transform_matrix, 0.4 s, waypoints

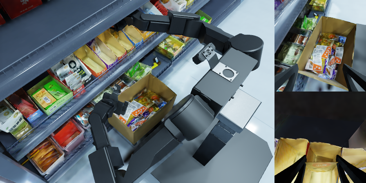R 685 -86 669, 80 18 -58, 19 -98 -4, 56. L 356 200 543, 21 -74 -64, -97 -26 -1, 83. Camera -86 559 1455, 38 -42 -83, -74 -67 0
right matrix: 0.573 0.193 0.797 0.685 0.081 -0.980 0.180 -0.086 0.816 -0.039 -0.577 0.669; gripper: 0.056
left matrix: 0.155 -0.966 0.206 0.356 -0.622 -0.257 -0.740 0.200 0.768 -0.013 -0.641 0.543; gripper: 0.083

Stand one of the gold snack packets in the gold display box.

right matrix: 0.584 0.166 0.795 0.691 0.078 -0.986 0.149 -0.088 0.808 -0.025 -0.588 0.669; gripper: 0.052
left matrix: 0.155 -0.966 0.206 0.356 -0.622 -0.258 -0.740 0.200 0.768 -0.013 -0.641 0.543; gripper: 0.084
